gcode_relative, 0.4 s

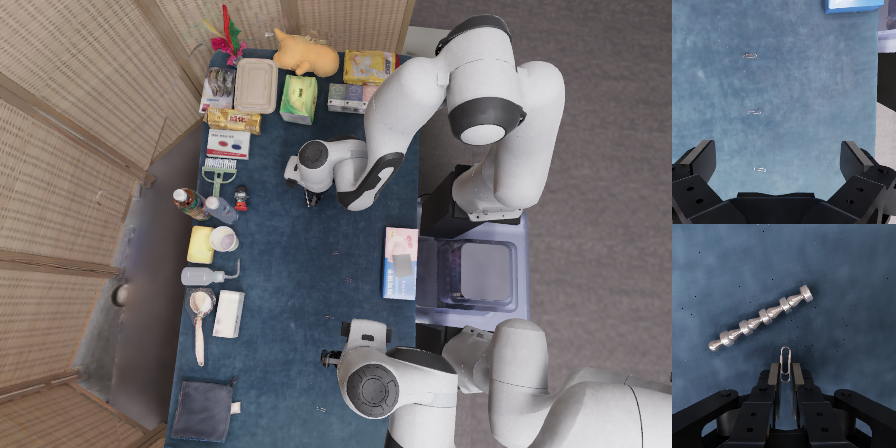R 479 -195 24, -1 0 -100, -19 -98 0, 7. L 338 245 326, 3 2 -100, -100 3 -3, 85. Camera 394 123 1225, 2 -18 -98, -99 -11 0

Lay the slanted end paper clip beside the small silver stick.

T1 G91 G1 X-0.7 Y-0.6 Z4.5 A0.0 B0.1 C0.4 S20.7
